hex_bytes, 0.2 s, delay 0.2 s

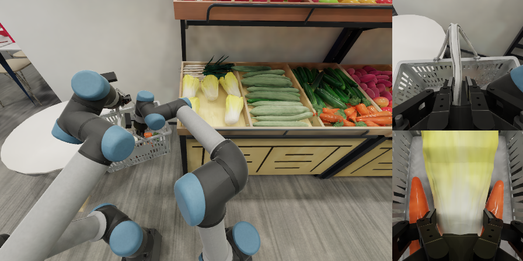R -319 655 543, -33 94 -13, -38 -1 92, 65. L -336 399 533, -24 71 66, 92 -4 38, 17. Camera 827, 1 72 69, 100 -2 0

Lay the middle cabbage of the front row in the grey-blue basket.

7F87FF811800800800B55800800800800800800FFB
